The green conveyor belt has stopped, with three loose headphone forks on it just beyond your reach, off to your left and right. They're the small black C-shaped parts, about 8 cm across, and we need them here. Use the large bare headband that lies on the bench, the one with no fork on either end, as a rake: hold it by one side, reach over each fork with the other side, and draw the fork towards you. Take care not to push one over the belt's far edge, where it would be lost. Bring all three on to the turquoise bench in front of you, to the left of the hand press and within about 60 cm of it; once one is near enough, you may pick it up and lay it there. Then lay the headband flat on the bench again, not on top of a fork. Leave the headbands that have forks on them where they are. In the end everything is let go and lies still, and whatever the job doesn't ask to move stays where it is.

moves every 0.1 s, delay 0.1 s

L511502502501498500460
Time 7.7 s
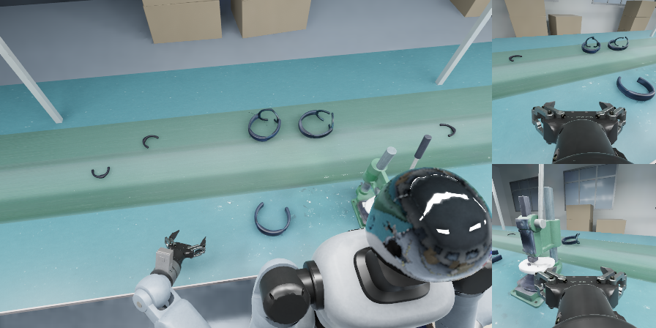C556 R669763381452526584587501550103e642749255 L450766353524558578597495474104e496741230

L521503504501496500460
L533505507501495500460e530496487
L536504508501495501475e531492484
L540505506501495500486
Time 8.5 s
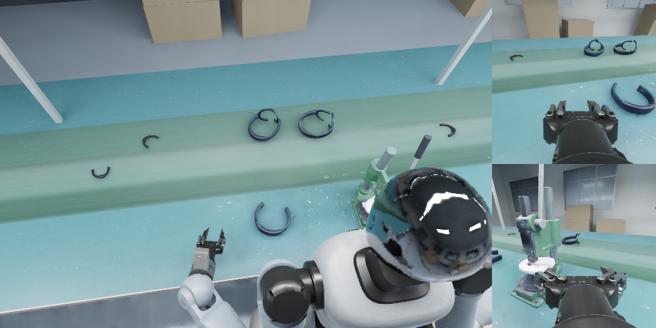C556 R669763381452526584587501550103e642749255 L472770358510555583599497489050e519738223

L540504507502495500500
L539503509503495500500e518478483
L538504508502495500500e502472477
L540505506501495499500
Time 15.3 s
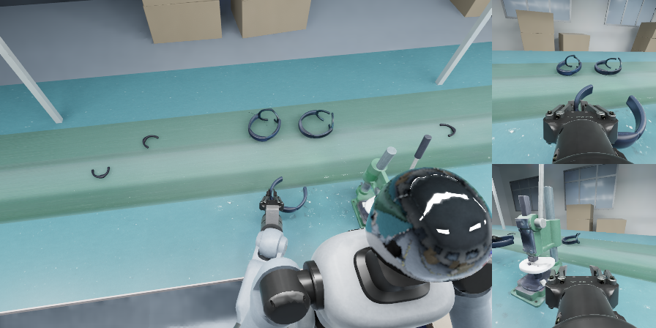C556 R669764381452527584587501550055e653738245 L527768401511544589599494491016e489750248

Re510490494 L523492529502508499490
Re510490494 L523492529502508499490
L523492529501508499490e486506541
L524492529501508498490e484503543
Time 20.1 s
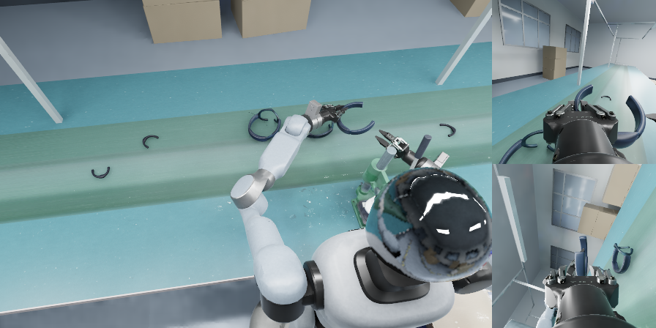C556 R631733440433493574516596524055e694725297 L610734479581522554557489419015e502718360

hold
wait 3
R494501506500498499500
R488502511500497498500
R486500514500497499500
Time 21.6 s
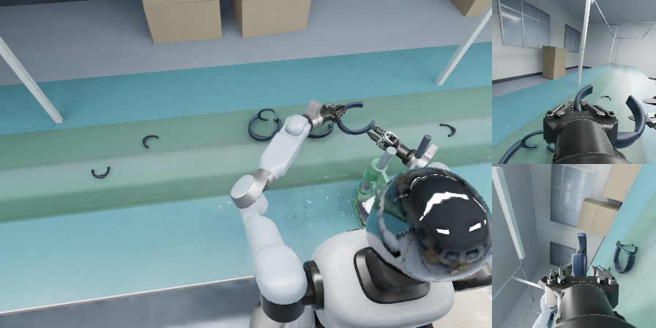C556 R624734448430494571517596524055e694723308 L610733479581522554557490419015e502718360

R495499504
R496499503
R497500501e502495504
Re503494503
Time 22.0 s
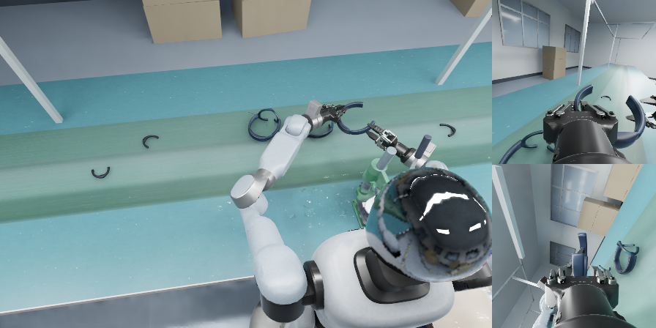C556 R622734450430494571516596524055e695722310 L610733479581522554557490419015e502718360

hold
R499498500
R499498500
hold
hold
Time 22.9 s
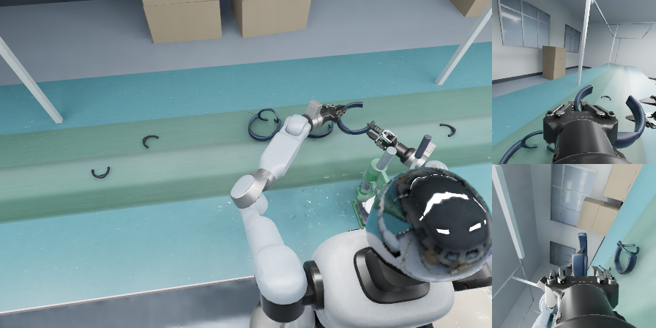C556 R622734450430494571517596524050e695720311 L610733479581522554557490419015e502718360

R500500500500500500460
R500500500500500500471
R500500500500500500471
R500500500500500500471
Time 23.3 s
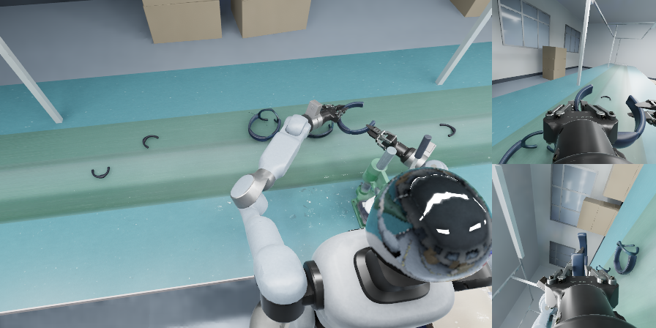C556 R622734450430495571517596524029e695720311 L610733479581522554557490419015e502718360

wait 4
L500500500500500500540
L500500500500500500540
L500500500500500500534
L500500500500500500515
hold
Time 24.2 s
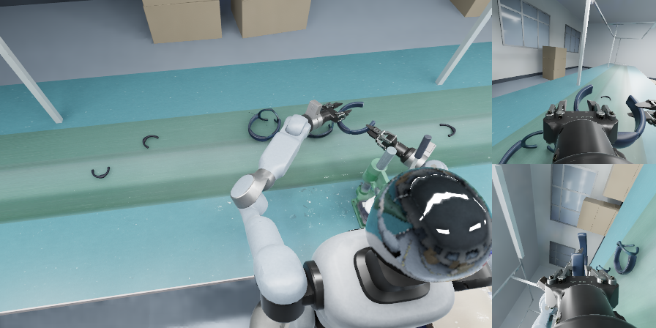C556 R622734450430495571517596524029e695720311 L610733479581522554557490419052e502718360

hold
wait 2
L494492497
L488483493
R509500501 L480475489
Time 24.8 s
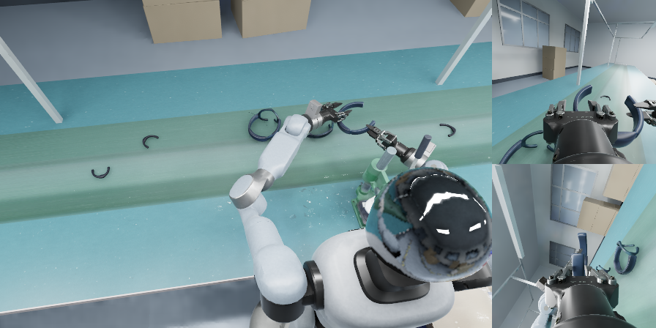C556 R622734450430495571517596524029e696720311 L608732478581523554557490419054e500718359

R518500503 L478473486
R519501504e507487504 L485479488
R525500505500500497490e509483504 L485487485503501501500
R532502505500500495490 L481491480506503502500
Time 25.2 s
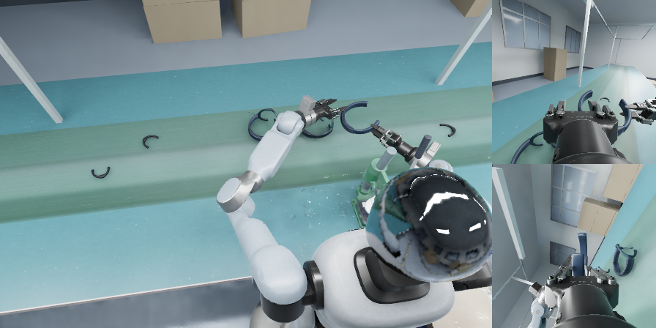C556 R627734450430495571517596524029e697717311 L601723474581522554557491418054e490717356

R539502507501501493490 L483497483511504505500
R538502507501501492490 L494500485514506508500
R539502507501501489490 L504504486515508509500
R539503507501500487490e510474506 L501504491516507509500
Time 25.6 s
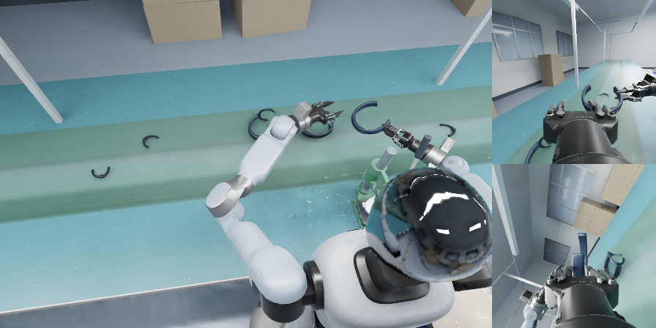C556 R641735452429502571527593525029e700711312 L596722467583520552552510415054e482717353

R538503507501500485490e510472507 L501505493516506509500
R538505506501501483490 L501506493515506508500
R535505505502500482490 L502505492515506508500
R533505505502500481490 L500506493515506509500
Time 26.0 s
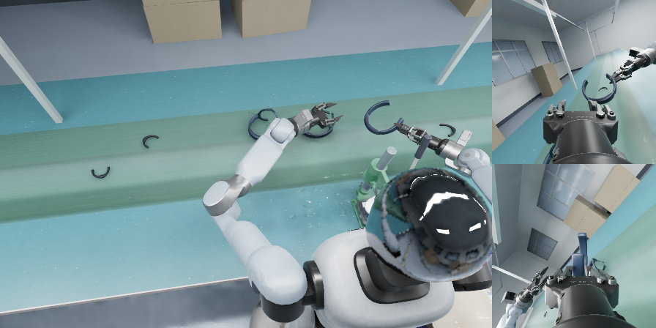C556 R657737454431518570550583527029e703701315 L597724463585518549540539417054e479715353

R533503506501500481490 L500506493515506509500
R533503506501500481490 L501505494516506509500
R533503506502501481490e504482503 L500506494516506509500
R531504505502501482490e504482502 L500505494515506508500
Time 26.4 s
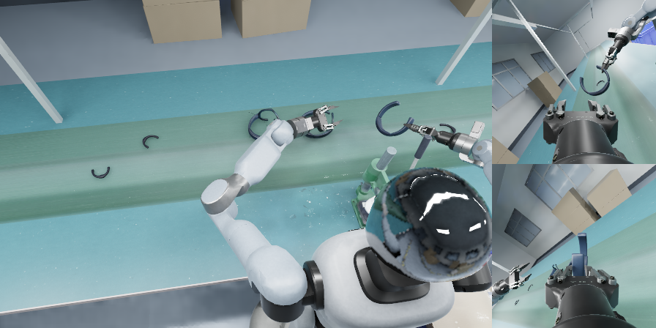C556 R668739455437533570568568528029e705696316 L598726460587518545527559424054e478713353

R531505505502500481490 L500505494515506508500e499500499
R531505506502500481490 L500506494515506509500e500501499
R531503506502500481490 L500505494515506508500
R530503505502501481490 L501503494516506508500
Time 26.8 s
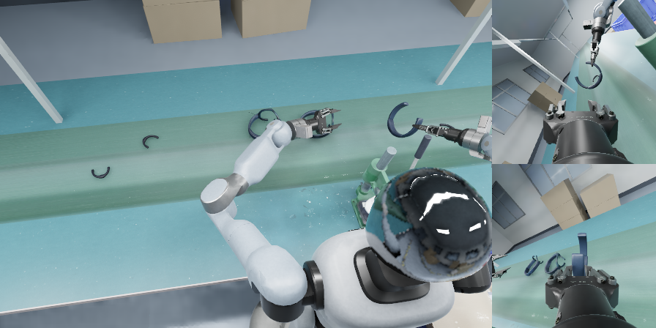C556 R680742457448548571583546530029e705691316 L598728457589519541512578438054e477712353

R528504505502501482490 L500505494516506509500
R526506504501500481490 L500505494515506508500
R525506504501499481490 L500505494515506508500
R525505504502499482490 L500506494515505509500
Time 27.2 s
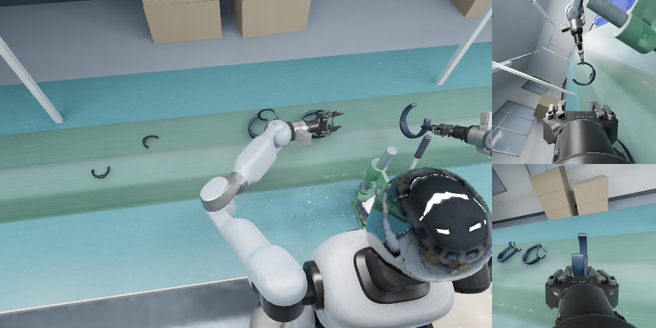C556 R691745459463559572593521530029e706689317 L599730455590520538497591458054e477710354

R525506505502500482490 L500505494516505509500
R525507504502500481490 L502504492516507508500e500499500
R523506504502500481490 L502505492515507508500e500499500
R522507503502500481490 L501503495515506508500
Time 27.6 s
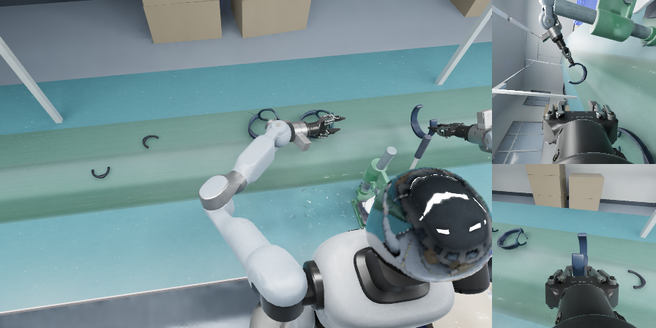C556 R702748460480565573595495531029e706688317 L599733452591523535482597481054e476709354

R521508503502499481490 L502504493515506508500
R521508503501499482490 L502503493515506508500
R521508504501500482490 L501505493514506508500
R519509504502500481490 L501503493514506508500
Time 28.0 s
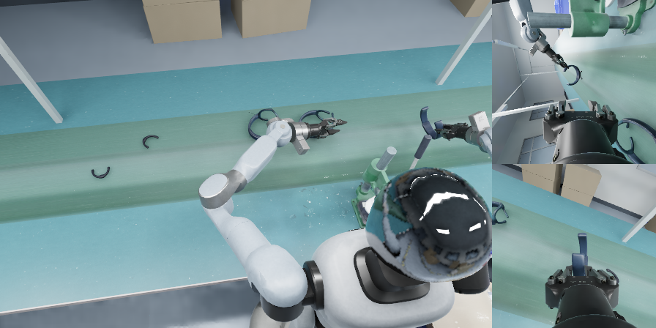C556 R713752462500567574589465531029e706688317 L600735449591527532469595508054e476707355

R517511503502499481490 L500502496508503504500
R517511503501499482490
R518512503501500482490 Le497489503
R518511503501500482490 L499502500e497487503
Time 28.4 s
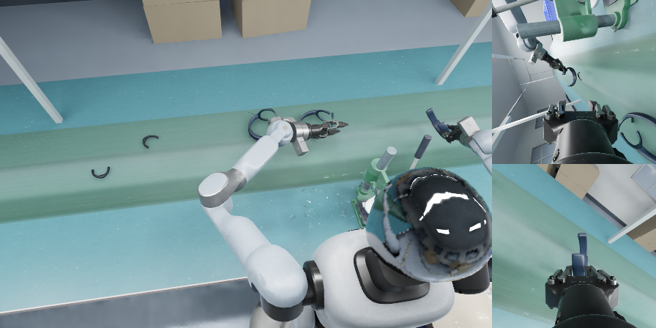C556 R721756463518563576576442530029e705690318 L600735448591527532467593515054e475705355

R517512502501499481490
R518512502501499481490
R517514502501500482490
R518513502501500482490
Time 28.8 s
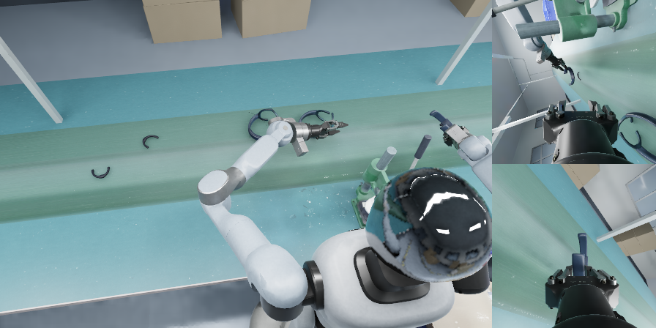C556 R727759464532556577559425530029e704693320 L600735448591528532466593515054e474703356

R518514501501500481490 Le498488503
R519513501501500482490 Le498487503
R511510500501500490490
R512507499501501491490
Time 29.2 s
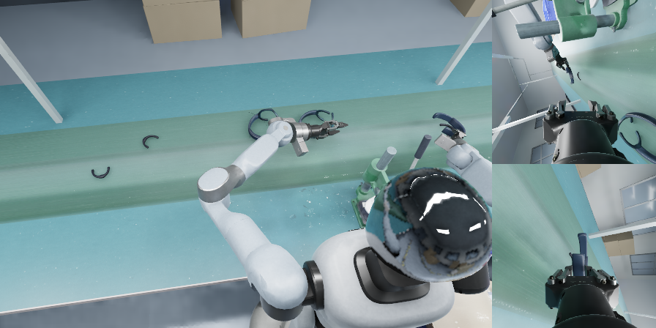C556 R733765465544545578538412529029e702698323 L600735448591528532466593515054e474700356

R514505501501500488490
R510509500500500489490
R508505500500500493490
R508502501501500494490 Le499489503
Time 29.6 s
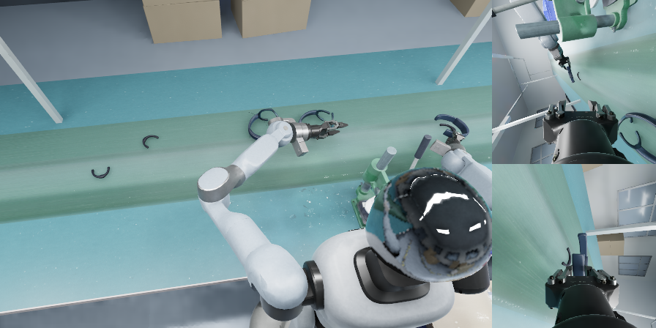C556 R737767465550538578526408529029e701701324 L600735448591528532466593515054e474700357

R508502501501500494490 Le499488503
R506504501500500495490
R506502500500500495490
R507501501501501494490
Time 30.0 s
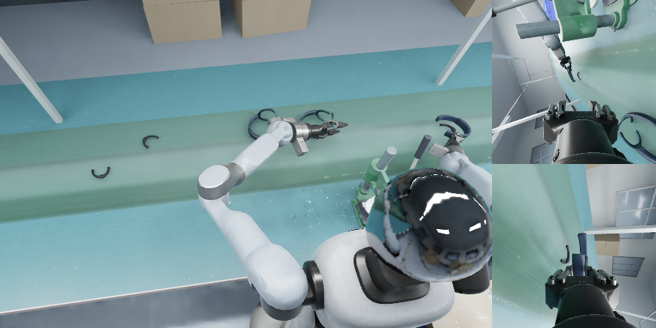C556 R739768465552534578520406528029e700703326 L600735448591528532466593515054e474698357

R507502501501501494490
R504503500500500497490
R504499499 Le500492502
R502497500 Le500493502
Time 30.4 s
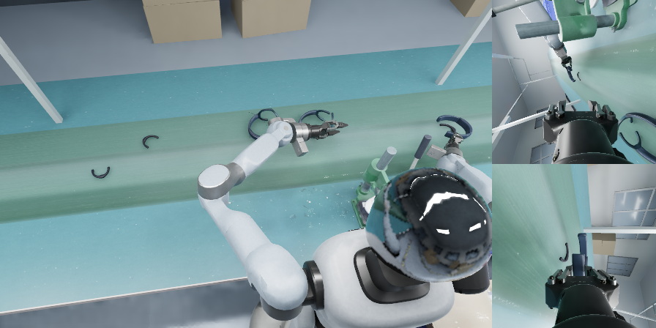C556 R740769466554531578515405528029e699705327 L600735448591528532466593515054e474697357

R501498500
hold
hold
hold
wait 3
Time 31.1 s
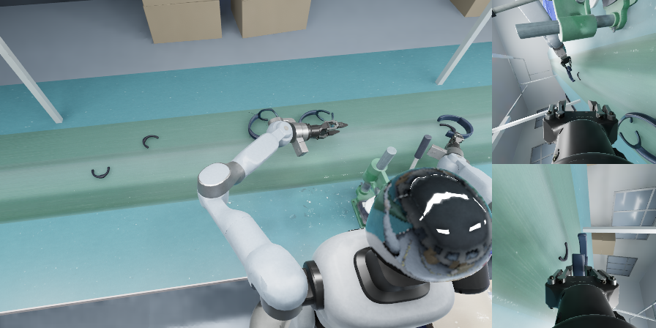C556 R741769466554531578514405528029e699705327 L600735448591528532466593515054e474696358

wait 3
R505506506501499500490
R509511511
R515519515500498501490
R518520518500497502490
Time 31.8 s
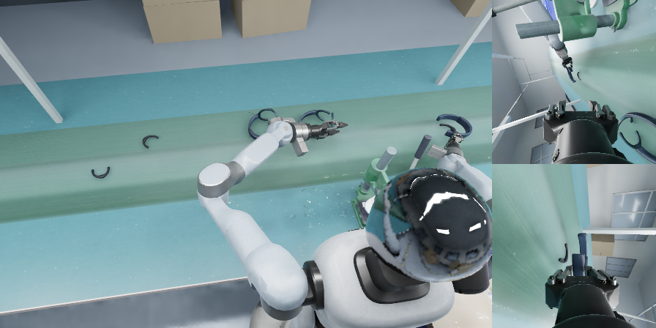C556 R742771469552530580514405527029e696707330 L600735448591528532466593515054e474696358

R521521515
R520521513500499501490
R514521510
R514520503
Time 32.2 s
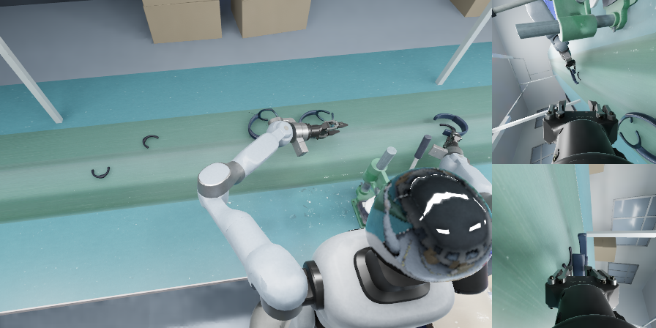C556 R747779476548531582515405527029e689713338 L600735448591528532466593515054e474696358

R507517500
R502516498
R501512497
R499510496
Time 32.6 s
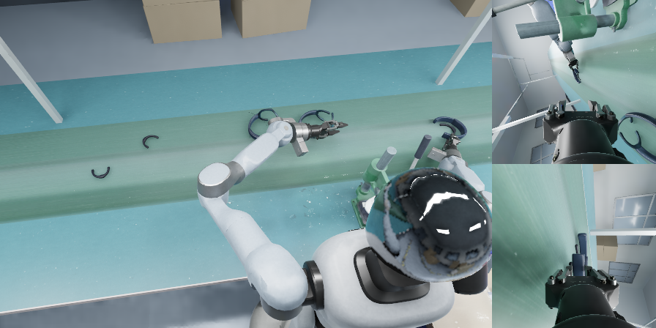C556 R749786477548531582515405527029e684717342 L600735448591528532466593515054e474696358

R496506493
R493505490
R490503488
R487503487
